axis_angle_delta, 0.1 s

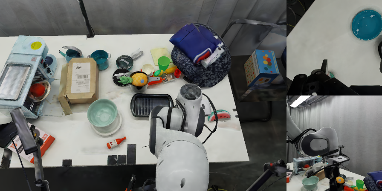R 430 -172 206, 2 -14 -99, 70 71 -8, 88. Camera 105 34 1136, 45 0 -89, 0 -100 0

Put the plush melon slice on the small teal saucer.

position: 1.6 -2.9 -1.3; rotation: 0.20 -0.09 -0.98 4.6
